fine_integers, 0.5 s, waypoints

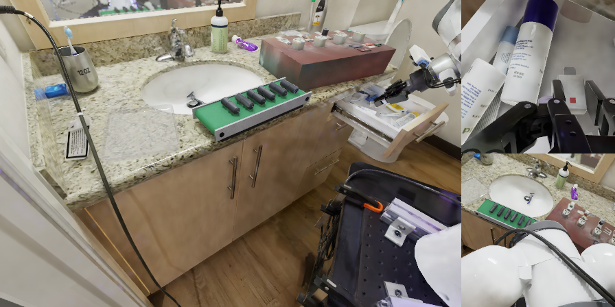R 608 138 -71, -6 63 -78, 100 4 -4, 23. Camera -309 314 354, 65 30 -70, 45 -89 4
60787,13821,-7117,-17880,-18362,-5892,2349

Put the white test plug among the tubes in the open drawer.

61755,13165,-9540,-18160,-18529,-6182,16
